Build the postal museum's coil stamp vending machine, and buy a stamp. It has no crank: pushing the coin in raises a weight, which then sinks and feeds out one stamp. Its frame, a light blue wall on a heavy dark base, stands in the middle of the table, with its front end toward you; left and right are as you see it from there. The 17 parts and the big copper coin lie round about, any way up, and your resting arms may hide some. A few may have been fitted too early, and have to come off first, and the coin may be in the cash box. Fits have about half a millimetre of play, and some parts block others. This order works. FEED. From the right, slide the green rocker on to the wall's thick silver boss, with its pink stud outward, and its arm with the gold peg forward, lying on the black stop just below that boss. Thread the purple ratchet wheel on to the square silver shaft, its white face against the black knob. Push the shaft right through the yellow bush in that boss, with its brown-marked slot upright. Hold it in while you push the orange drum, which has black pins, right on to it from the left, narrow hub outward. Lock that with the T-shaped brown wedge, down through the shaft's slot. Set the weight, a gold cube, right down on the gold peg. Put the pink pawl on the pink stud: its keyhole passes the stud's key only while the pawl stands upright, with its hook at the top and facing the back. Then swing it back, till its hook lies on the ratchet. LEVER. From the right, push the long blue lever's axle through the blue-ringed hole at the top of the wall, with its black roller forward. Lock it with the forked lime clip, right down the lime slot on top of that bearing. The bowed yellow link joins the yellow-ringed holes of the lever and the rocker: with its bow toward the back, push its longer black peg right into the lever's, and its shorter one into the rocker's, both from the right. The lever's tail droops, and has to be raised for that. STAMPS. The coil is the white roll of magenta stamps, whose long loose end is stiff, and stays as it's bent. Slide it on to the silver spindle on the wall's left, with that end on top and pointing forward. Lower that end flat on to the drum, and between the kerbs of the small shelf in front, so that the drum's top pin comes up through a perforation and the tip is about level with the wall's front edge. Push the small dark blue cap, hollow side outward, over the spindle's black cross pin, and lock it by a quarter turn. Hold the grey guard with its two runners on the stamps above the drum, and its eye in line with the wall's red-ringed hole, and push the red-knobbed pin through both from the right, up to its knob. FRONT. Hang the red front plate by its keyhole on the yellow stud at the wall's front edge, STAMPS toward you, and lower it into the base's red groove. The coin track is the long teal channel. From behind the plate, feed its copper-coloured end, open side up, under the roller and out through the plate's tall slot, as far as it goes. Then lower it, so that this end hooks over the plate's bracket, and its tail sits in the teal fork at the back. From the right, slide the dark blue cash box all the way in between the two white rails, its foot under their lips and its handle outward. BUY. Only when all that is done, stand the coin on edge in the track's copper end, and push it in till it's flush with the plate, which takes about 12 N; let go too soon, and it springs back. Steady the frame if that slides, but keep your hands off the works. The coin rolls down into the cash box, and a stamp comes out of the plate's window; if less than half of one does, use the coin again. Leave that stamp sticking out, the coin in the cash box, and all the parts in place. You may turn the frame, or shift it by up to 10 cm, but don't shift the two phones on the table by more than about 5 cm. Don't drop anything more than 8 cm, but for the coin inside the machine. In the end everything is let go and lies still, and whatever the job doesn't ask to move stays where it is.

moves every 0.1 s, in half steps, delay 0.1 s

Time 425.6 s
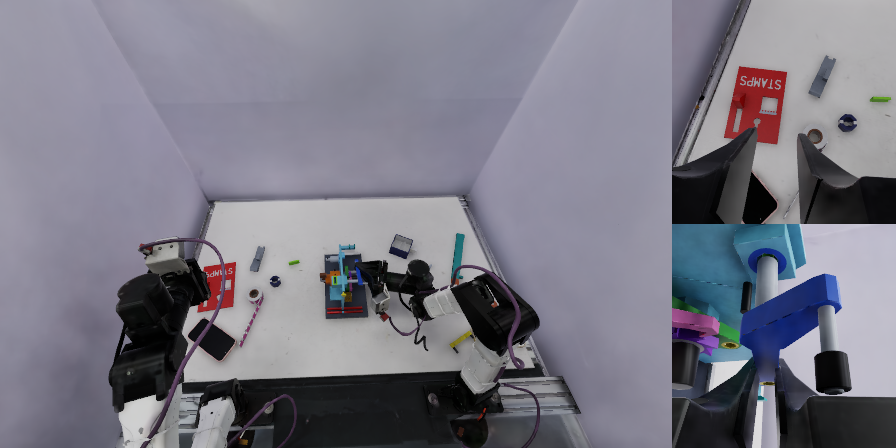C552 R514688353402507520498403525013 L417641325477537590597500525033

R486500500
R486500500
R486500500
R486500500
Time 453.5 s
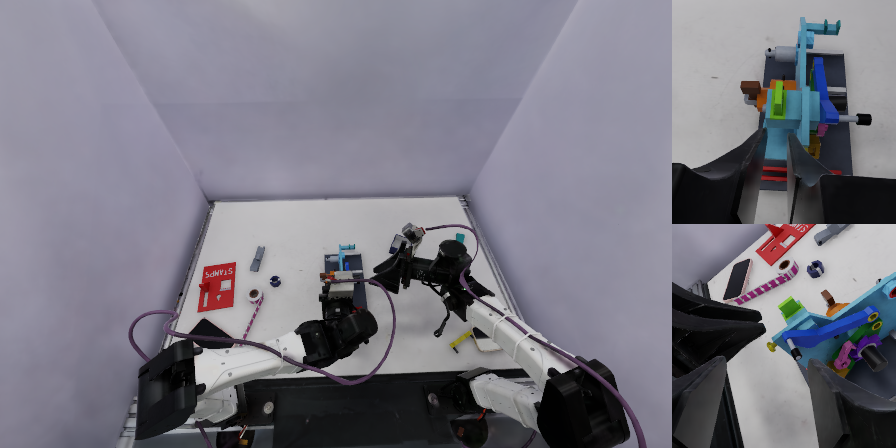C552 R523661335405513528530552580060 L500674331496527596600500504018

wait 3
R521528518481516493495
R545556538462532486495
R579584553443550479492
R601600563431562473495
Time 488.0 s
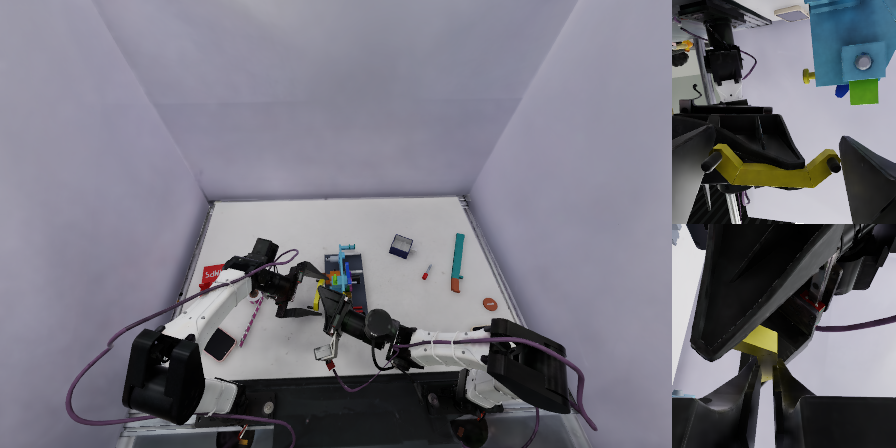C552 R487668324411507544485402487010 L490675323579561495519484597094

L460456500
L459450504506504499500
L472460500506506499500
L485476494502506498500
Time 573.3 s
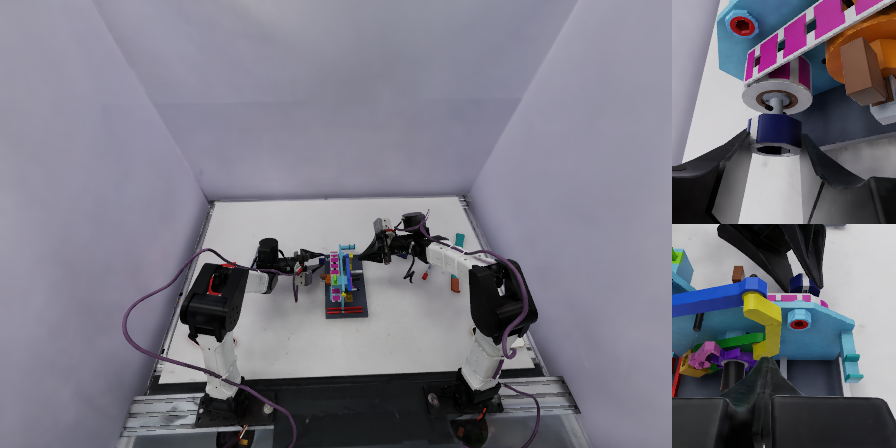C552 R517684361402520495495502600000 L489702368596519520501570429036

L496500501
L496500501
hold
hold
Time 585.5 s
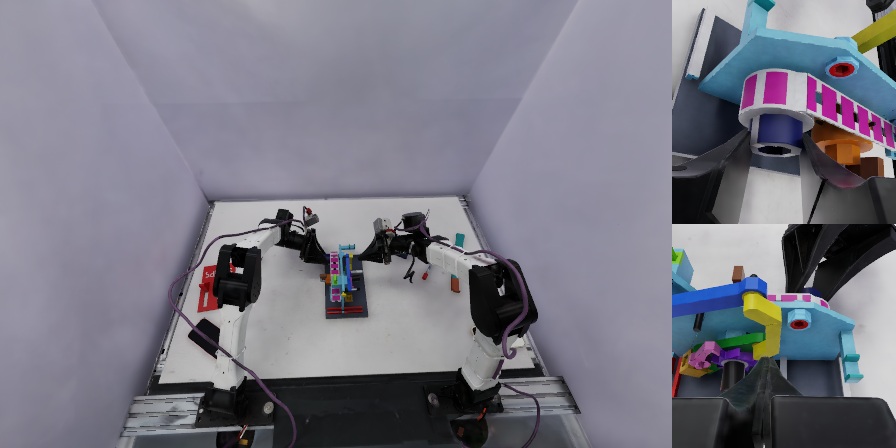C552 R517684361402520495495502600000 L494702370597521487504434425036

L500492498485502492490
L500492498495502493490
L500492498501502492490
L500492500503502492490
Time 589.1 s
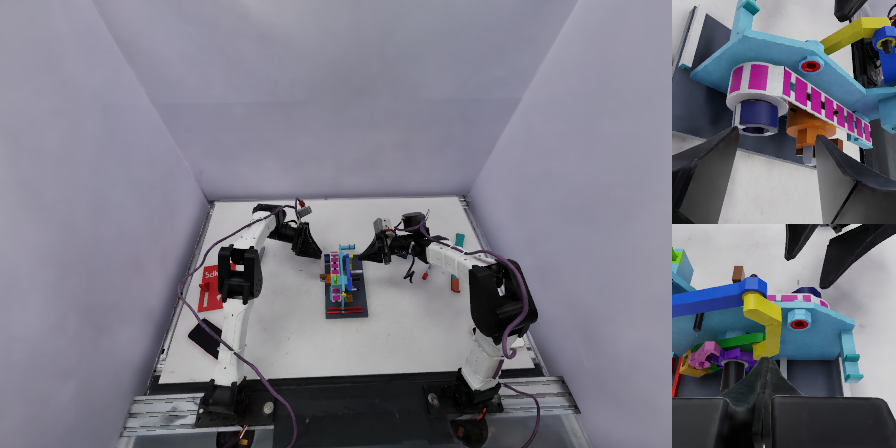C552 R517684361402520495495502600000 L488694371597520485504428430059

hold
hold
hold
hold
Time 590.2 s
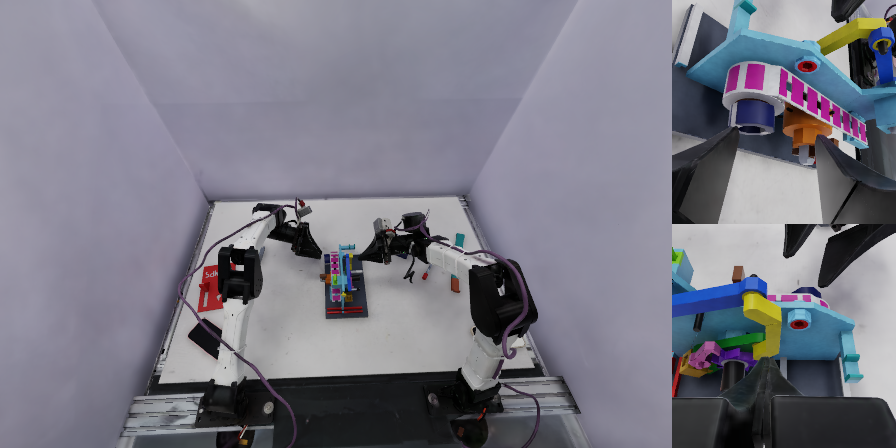C552 R517684361402520495495502600000 L488694370597520485504427431059

L477534476457494552500
L468538471449488565500
L460536471448480573495
L456532471447474581495
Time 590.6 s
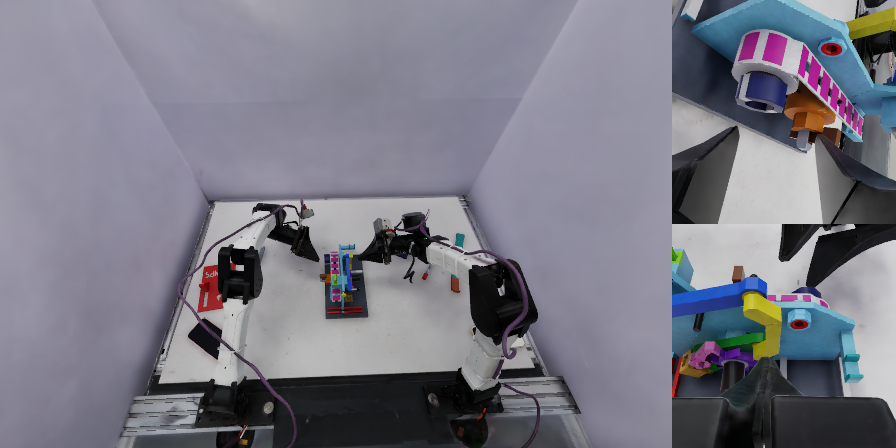C552 R517684361402520495495502600000 L485699368592535482521417448059

L453516478452466583493
L452504486460460587500
L449502490464452585495
L448504496468444586500
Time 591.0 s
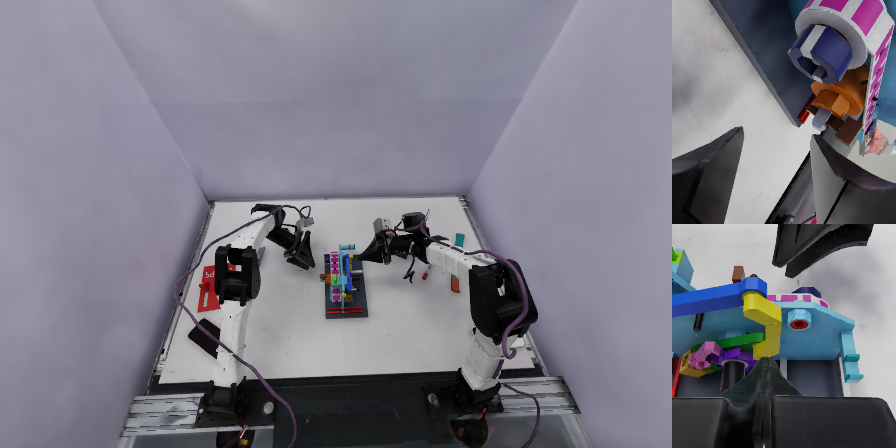C552 R517684361402520495495502600000 L478704364577561480556421476052

L445506501474438585495
L444506507478432584500
L441502515487426581500
L438498518493422580500
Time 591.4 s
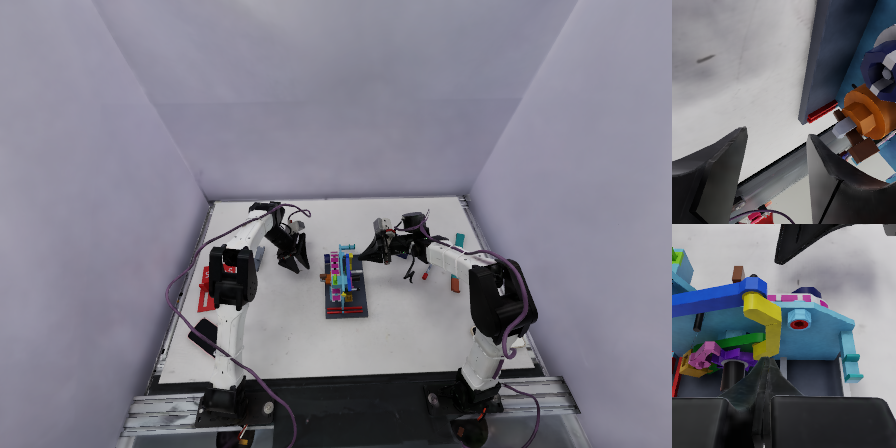C552 R517684361402520495495502600000 L471707362554582483584446507047

L435496524500418577500
L432492530506416576500
L428488535515412573500
L425484539521410572500
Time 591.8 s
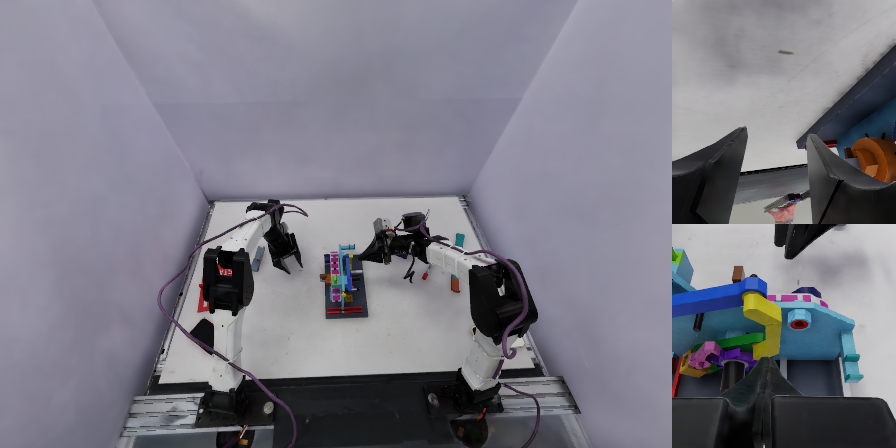C552 R517684361402520495495502600000 L463708364528596492589478541047

L420478542527408569500
L418472546534408566500
L415466547542408564500
L411462549547406560500
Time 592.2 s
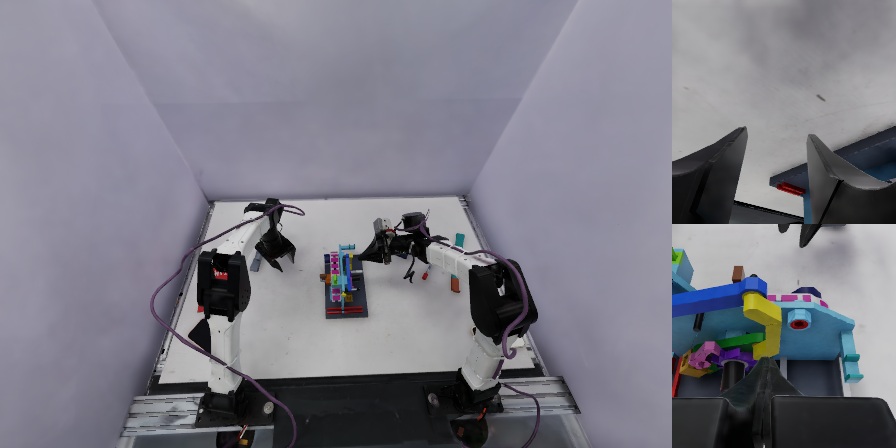C552 R517684361402520495495502600000 L454708366500600501569499572047

L409454550554408557500
L407446552560410556500
L407446548561420550500
L412444547560428544500
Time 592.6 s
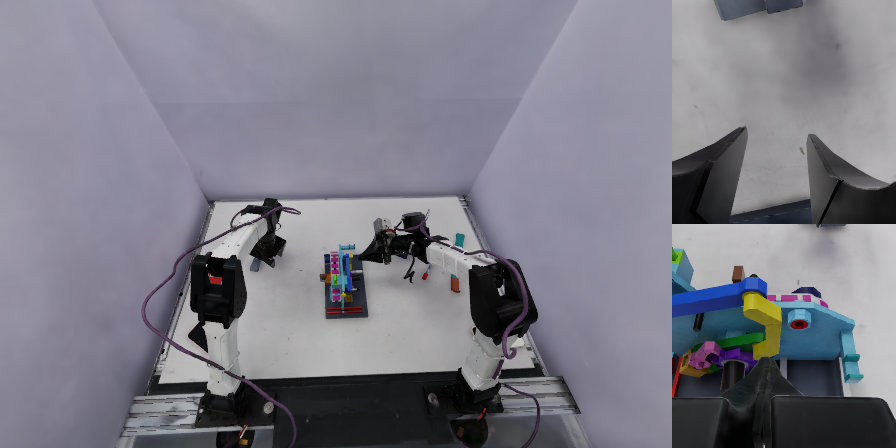C552 R517684361402520495495502600000 L444705371474596511536499593047

L423466536547450536500
L431488527534466528500
L447492518525480520500
L459486516520488517500
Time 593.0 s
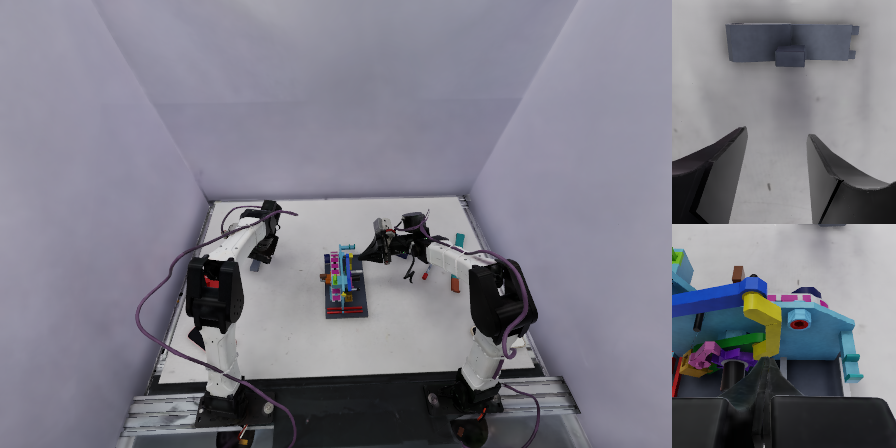C552 R517684361402520495495502600000 L437705373460590517516489598047

L463474516520490515500
L467470517518492515500
L468470513516492515500
L468470509514492514500
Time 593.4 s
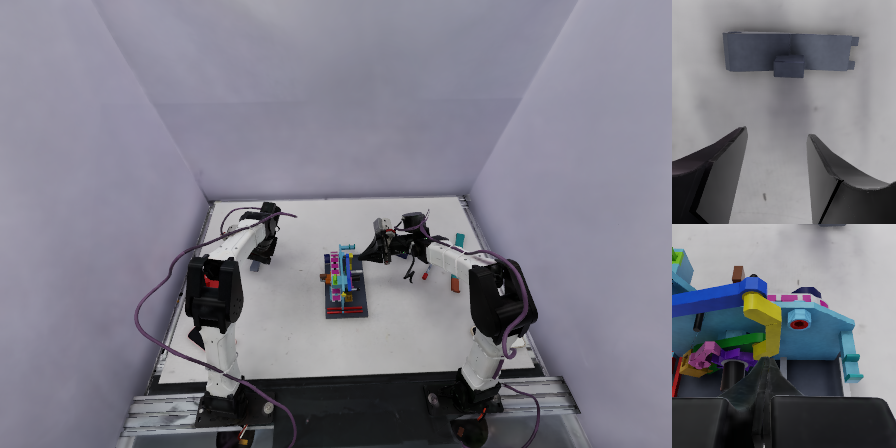C552 R517684360402520495495502600000 L436706374459589518515487598047

L472472508514492514500
L479476507510494512500
L485486504507496509500
L491498503
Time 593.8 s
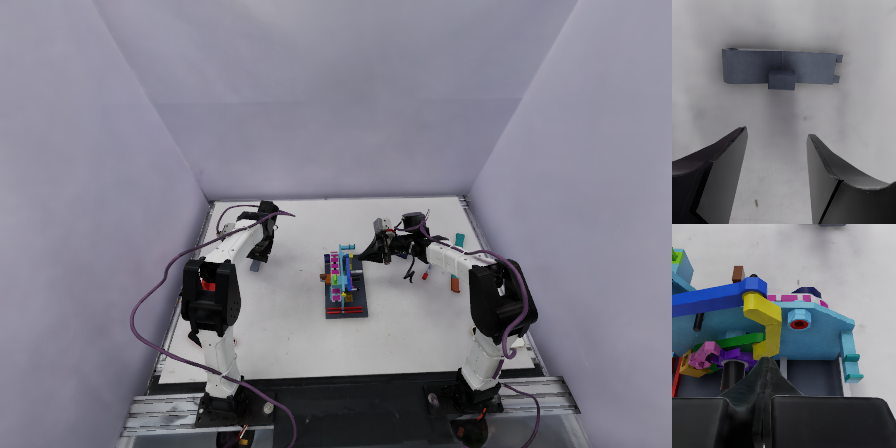C552 R517684360402520495495502600000 L433703375454586522513482598047

L498504500
L500506498
L502506498
L504506499
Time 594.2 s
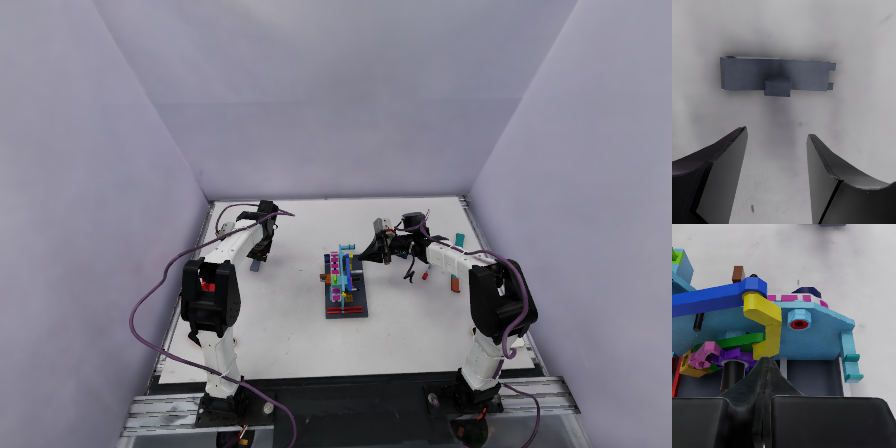C552 R517684360402520495495502600000 L432702376452585523512481597047

L503506496
L502506498
L502506498
L502506498
L502506498
L502506498
L502506498
L502504498
L502504498
L502504498
L502504498
L493522505
L486534510498504498500
L481544515
L482542513
L485538516
L492530515
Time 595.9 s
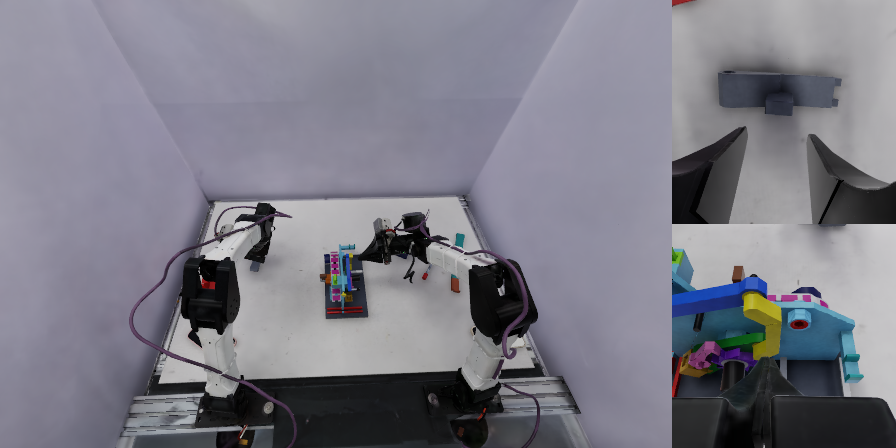C552 R517684360402520495495502600000 L429707376452585521512482598047

L494528513
L494524509
L493524507
L491524507498504500500
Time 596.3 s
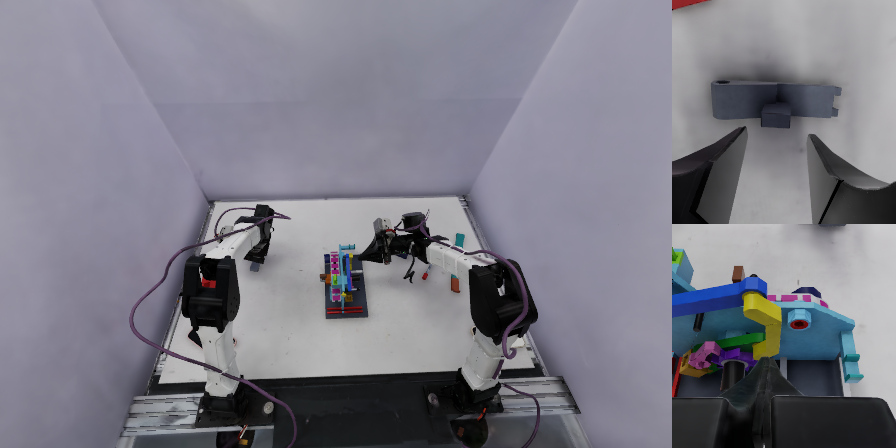C552 R517684360402520495495502600000 L428709378452585522512481597047

L491528505
L491528505
L493522503
L497514504
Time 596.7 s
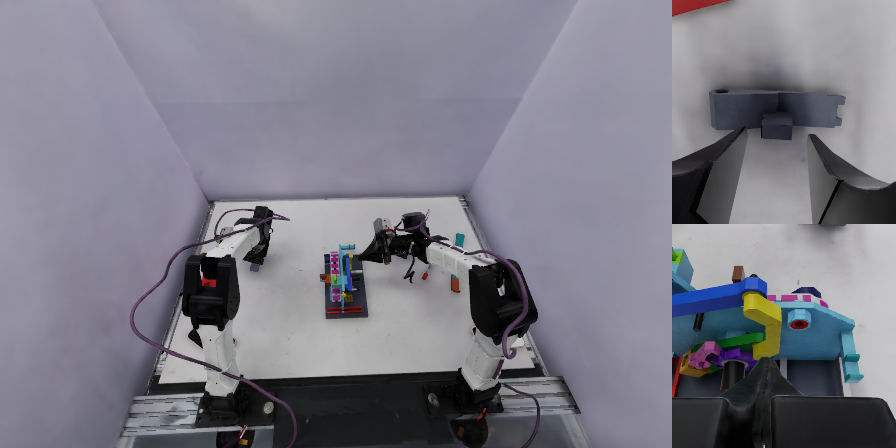C552 R517684360402520495495502600000 L427712378452585522513482598047

L497510504
L499510504
L499510504
L500510502
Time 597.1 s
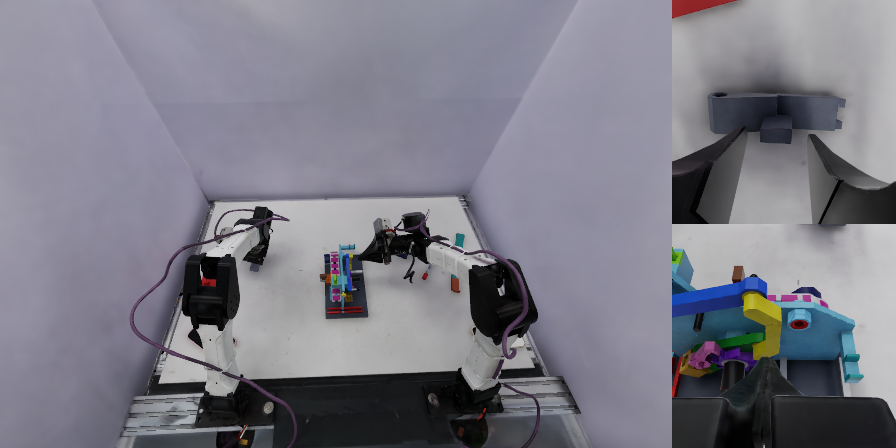C552 R517684360402520495495502600000 L427712378452585522513482597047

L500508502
L500504500
hold
hold
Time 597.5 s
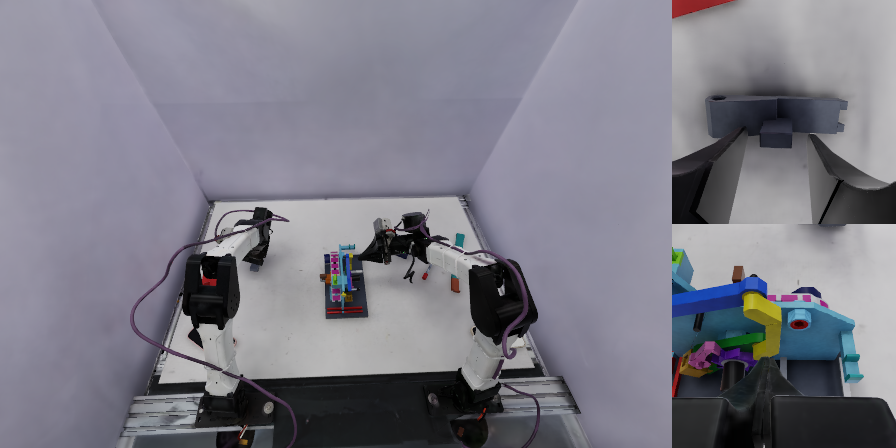C552 R517684360402520495495502600000 L426713378453585522514482597047

L500498500500500500463
L500498500500500500463
L500498500500500500474
L500498500500500500489
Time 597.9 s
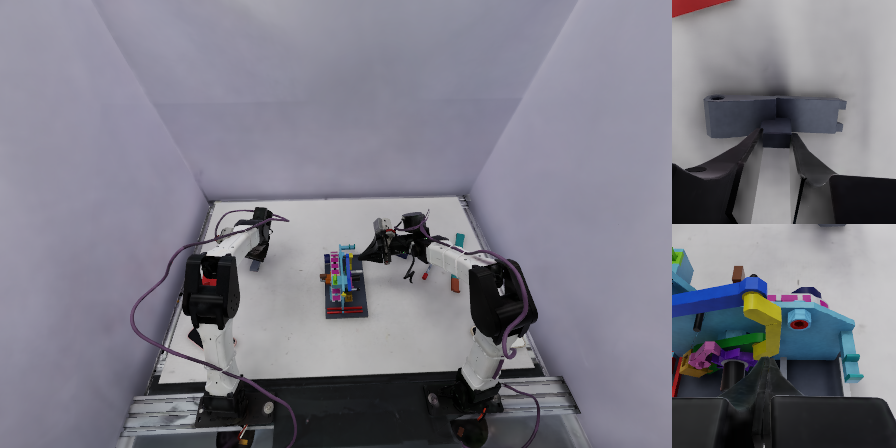C552 R517684360402520495495502600000 L427713378453585522514482597022

L500498500500500500489
L500498500500500500489
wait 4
R526490512494520489500 L500480490494500499490
R553480525487540478500 L500460478490500500490
R590452531485564469500 L511422480484522501490
R622424534487580466500 L521384485480544501490
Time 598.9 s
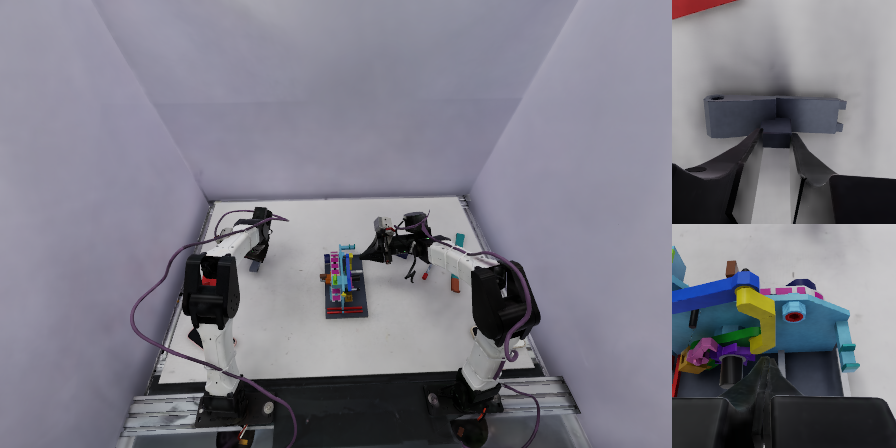C552 R520684362403524502503504600000 L427713377453586520515486598022

R642412523487590468500 L533348495481570503490
R652416514484596471500 L541324496481586503490
R655436494480598474500 L543314485483598507490
R659448481479600480500 L545314473484604510490
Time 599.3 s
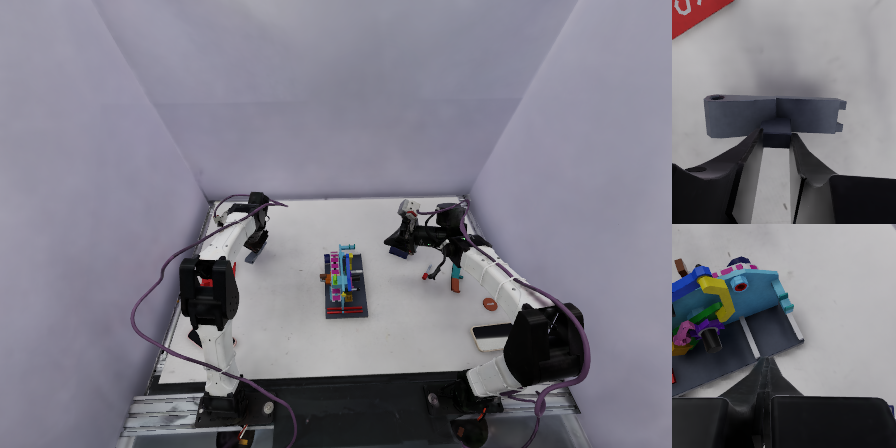C552 R539666365415536539542500591000 L429696378459588524541494591022

R662456465480602485500 L547328459486608512490
R664458451482602489500 L548338453486608514490
R662460439487604492500 L548356453490608515490
R659464428489604494500 L552370454492608515490
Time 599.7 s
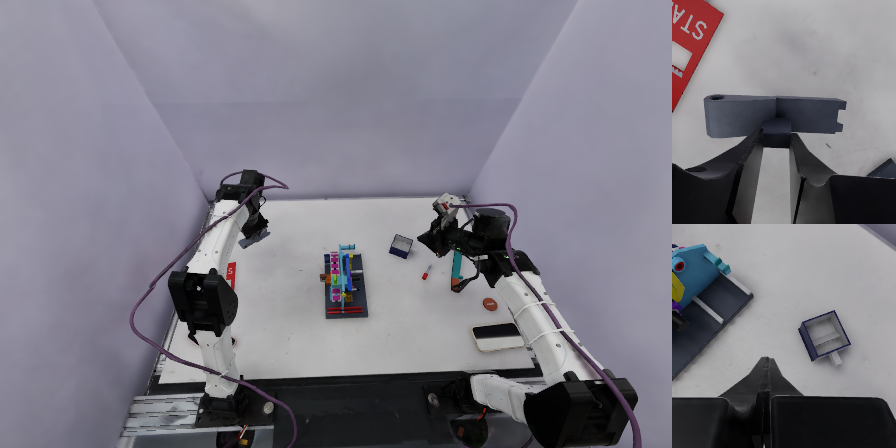C552 R561654360443542571577499563000 L434674377469588536578502562022

R654474413492602499500 L558396453492610515490
R651476407496602501500 L564408456494610513490
R635484404499594504500 L571428461496610510490
R620486406501586504500 L576442466499610508490
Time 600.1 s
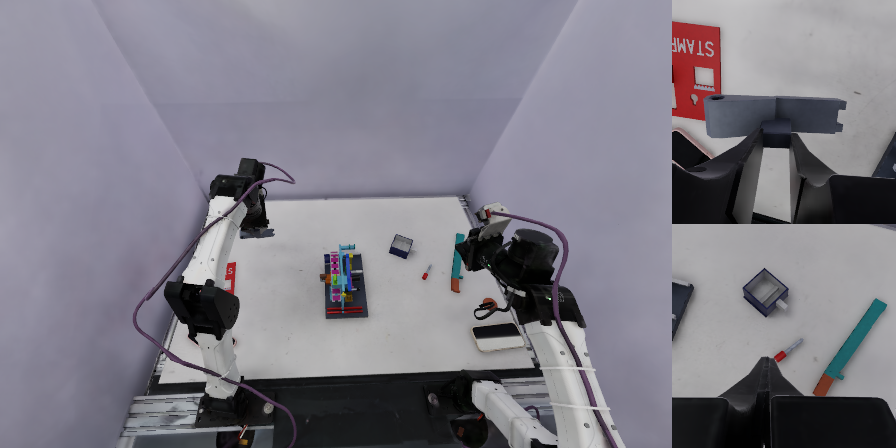C552 R581645346480541589597497523000 L440663372483590541598510517022

R596492422503570505500 L586456471502610502490
R577496437504558503500 L595468477502610500490
R552504464502540502500 L605486478503610494490
R537508486498526502500 L611504479501610492490
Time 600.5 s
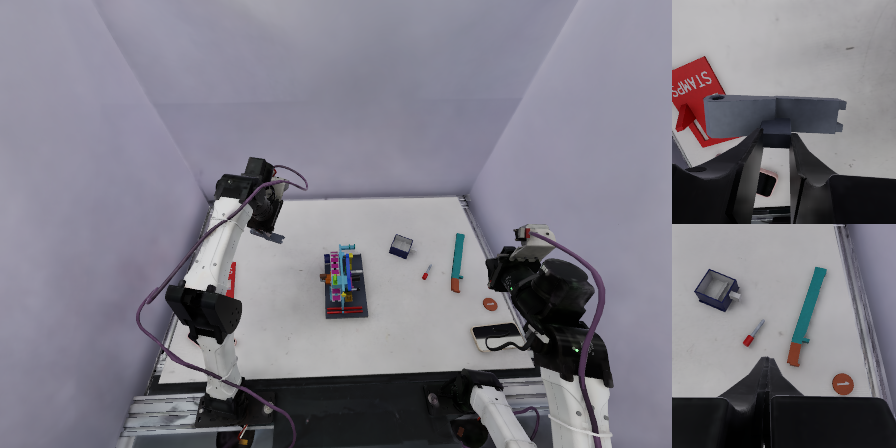C552 R592639332507535594600498494000 L450661369502591540594512468022

R526514500496518501500 L620524475500610488490
R522512503498514502500 L625532478503610484490
R519508505498512502500 L633540477505610479490
R517508507498510500500 L638542473508610473490
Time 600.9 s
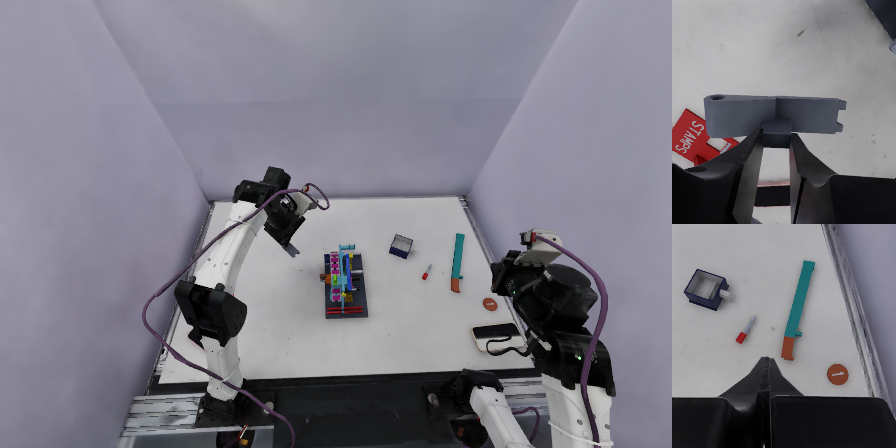C552 R594640331511536593599499488000 L464669365521594527568505427022

R515504506500508500500 L635542469509602469490
R509502506 L631542464509596467490
R505498505 L619532466509578469490
R503492505 L610526469509564471490
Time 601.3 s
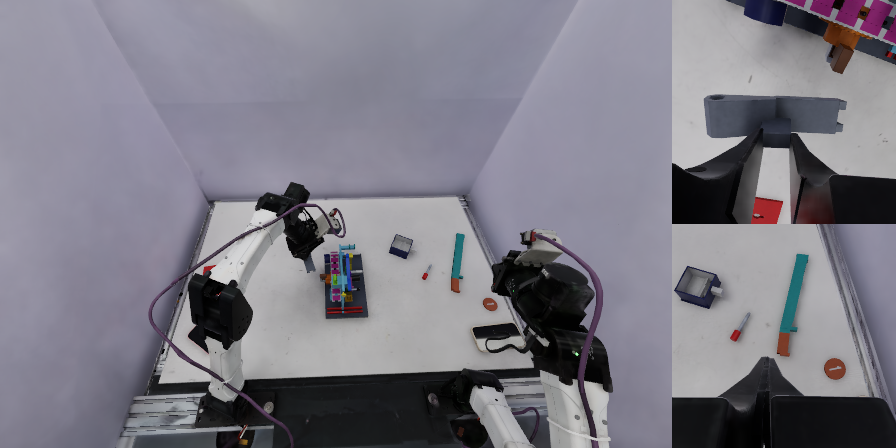C552 R596642331515538591599499485000 L479680359538592509528498404022

R501490504 L599520477506544475490
R499492504 L590520482503530480490
R498494502 L569510489503518484490
R498496502 L550508492500512488490
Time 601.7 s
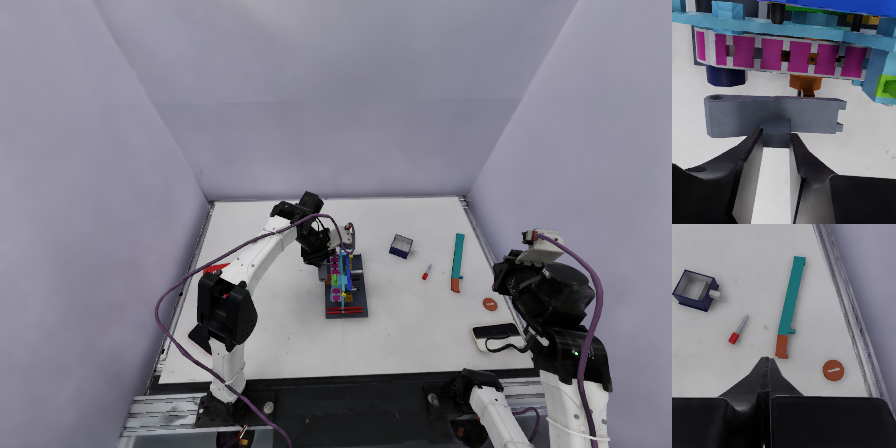C552 R597641331516537592599499484000 L490684356545589503508499400022

L534504491498508489490
L528500492498506489490
L528498492498506489490
L528498492498506489490
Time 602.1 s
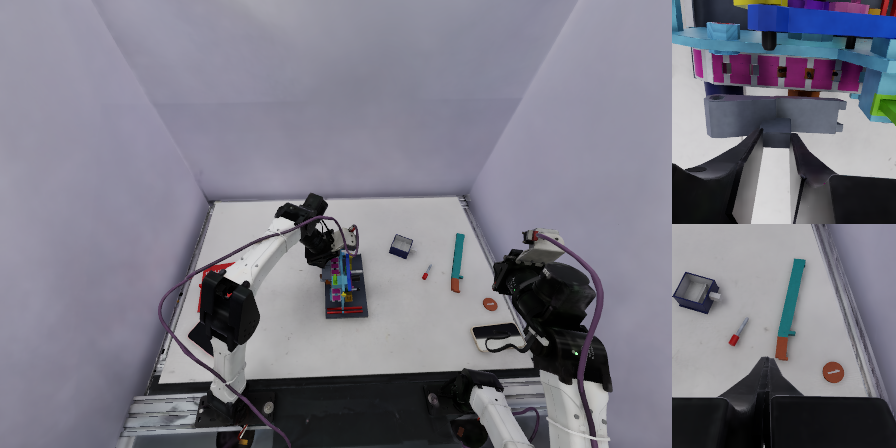C552 R597641332516536592599499484000 L492685356546589502506499400022

L524498492497504491490
L519500493499504494490
L511500496
hold
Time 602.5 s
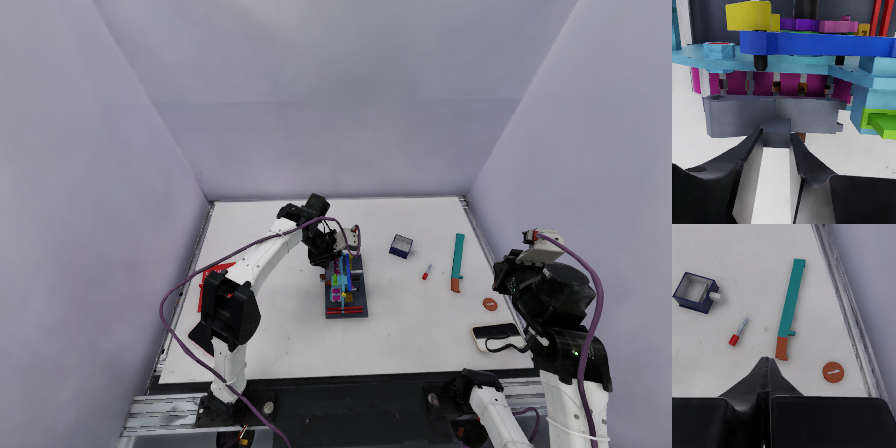C552 R597641332516536592599499484000 L495685355549587501504499400022

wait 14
L502500500
L508500501
L512502502502500502490
L516502503
L518506503
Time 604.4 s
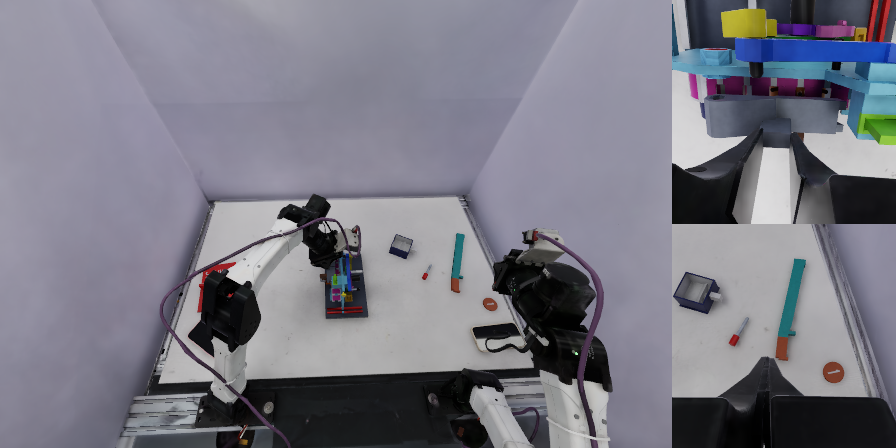C552 R596641332515536592599499484000 L496685354550587500503498400022

L519510505
L515512508
L513518508
L509516508501496504490
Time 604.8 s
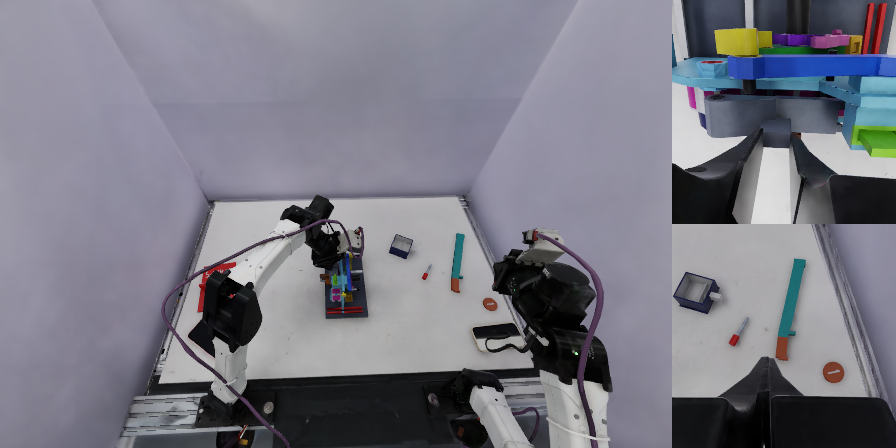C552 R596641332515536592599499484000 L498685354550586500502499400022

L507514507499496506490
L505514505499496506490
L503512505499496506490
L503508505
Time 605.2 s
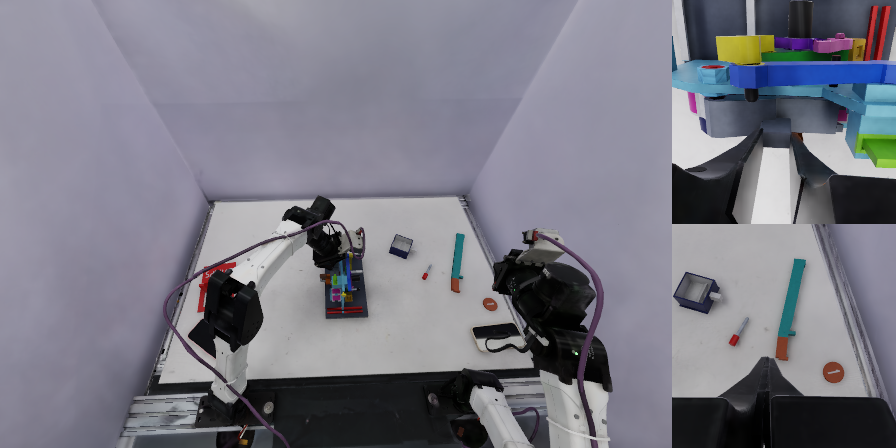C552 R596641332515536592599499484000 L498686354550587500502499400022

L503506505
L503504505
L503502505
L503498507
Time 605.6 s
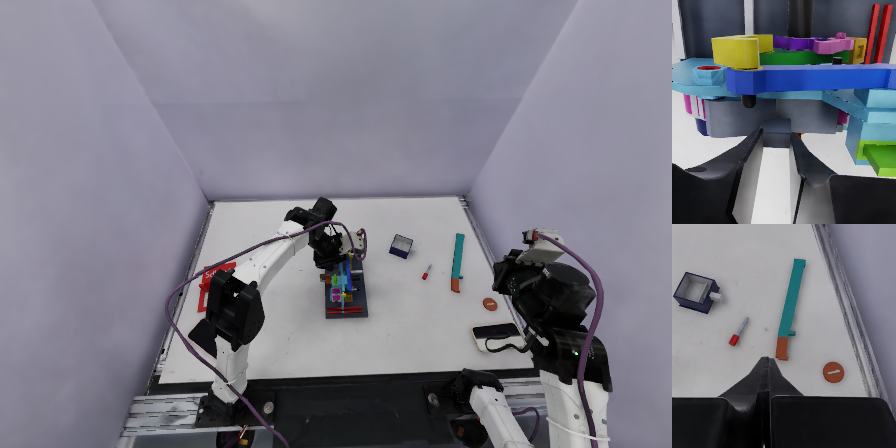C552 R596641332515536592599499484000 L498688354548588500503498400022

L503496507
L501496504
L502498502
L500498502
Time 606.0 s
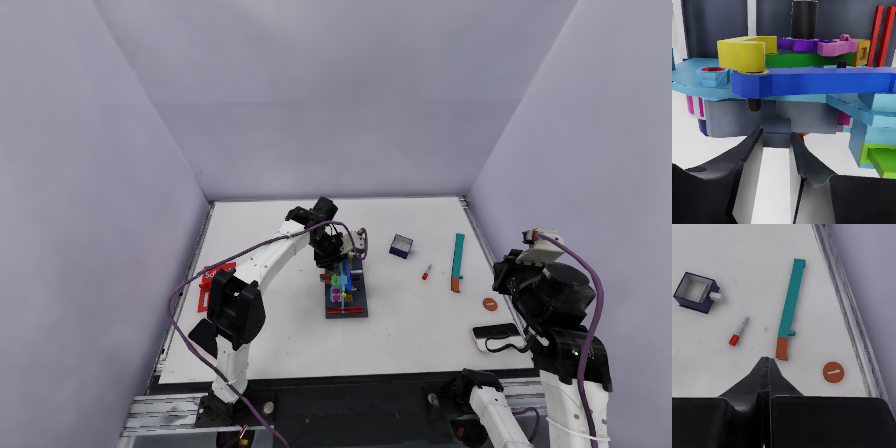C552 R596641332515536592599499484000 L499688355548588501504499400022

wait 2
R500520524496512510514
R502540549495524519509
R488584577487534528515
R477620595481538531505
